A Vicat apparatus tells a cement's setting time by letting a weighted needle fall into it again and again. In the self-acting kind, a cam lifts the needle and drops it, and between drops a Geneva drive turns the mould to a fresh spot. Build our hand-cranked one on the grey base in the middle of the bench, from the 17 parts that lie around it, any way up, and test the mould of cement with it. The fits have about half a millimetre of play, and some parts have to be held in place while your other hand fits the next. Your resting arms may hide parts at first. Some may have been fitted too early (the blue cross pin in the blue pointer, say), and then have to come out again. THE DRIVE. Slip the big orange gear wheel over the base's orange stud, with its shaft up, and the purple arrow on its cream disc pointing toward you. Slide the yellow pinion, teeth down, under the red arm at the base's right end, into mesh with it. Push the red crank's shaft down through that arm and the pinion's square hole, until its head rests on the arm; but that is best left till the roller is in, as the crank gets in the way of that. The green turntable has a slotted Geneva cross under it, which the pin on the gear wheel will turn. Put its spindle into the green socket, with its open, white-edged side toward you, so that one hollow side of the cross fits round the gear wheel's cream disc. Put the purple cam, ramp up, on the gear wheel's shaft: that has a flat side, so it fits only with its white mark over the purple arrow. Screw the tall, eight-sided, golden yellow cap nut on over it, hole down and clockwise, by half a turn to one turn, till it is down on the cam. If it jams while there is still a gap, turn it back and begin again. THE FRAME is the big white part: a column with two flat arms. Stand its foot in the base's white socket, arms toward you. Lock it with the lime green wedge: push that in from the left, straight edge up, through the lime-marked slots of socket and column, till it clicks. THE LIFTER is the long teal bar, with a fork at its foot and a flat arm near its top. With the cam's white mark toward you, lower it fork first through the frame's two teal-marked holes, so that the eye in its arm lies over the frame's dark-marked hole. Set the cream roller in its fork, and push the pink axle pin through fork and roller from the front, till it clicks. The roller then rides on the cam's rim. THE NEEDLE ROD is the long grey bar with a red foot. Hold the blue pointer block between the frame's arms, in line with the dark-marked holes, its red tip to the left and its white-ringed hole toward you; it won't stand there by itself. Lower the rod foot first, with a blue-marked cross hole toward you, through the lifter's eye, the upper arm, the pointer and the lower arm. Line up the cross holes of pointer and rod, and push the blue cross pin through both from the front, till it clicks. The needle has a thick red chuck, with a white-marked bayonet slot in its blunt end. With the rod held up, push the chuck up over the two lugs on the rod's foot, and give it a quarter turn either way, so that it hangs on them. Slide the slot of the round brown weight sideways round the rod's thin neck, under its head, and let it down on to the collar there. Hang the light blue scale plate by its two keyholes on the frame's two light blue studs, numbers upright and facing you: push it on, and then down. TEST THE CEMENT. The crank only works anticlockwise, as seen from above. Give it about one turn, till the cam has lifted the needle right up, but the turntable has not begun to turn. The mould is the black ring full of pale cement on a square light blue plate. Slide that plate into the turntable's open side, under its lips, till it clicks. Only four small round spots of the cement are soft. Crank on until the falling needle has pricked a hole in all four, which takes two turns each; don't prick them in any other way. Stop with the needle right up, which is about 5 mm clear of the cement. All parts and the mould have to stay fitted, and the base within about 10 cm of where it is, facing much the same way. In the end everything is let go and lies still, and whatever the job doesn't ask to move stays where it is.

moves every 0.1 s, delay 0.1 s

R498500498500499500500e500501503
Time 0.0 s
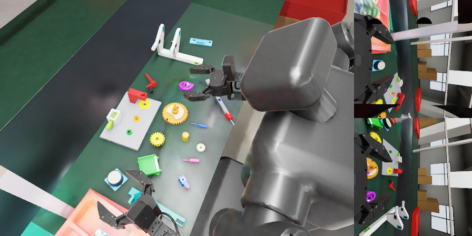C558 R503679408409528530531502595108e642652355 L450680309423526559561499580108e571656223

R491499491501494500500e498504510
R481497481502488501500e496507521
R474496472504483501500e494510532
R470496464505478501500e490511542
